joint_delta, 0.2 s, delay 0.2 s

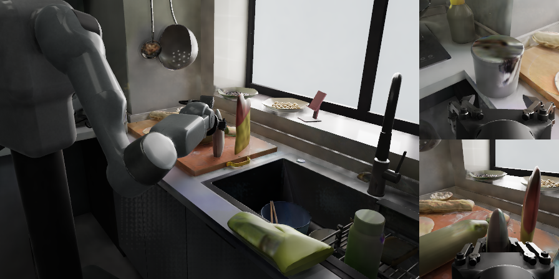R joints 103 -46 -151 111 40 -21 -4, 549 -252 140, 87 33 -38, 36 -93 0, 36. L joints 72 -90 -19 -113 -25 36 -56, 462 262 62, 68 45 -58, 56 -83 0, 89. Camera -490 -921 553, 77 53 -35, 56 -83 0

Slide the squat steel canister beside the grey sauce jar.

R500499500500498500500464
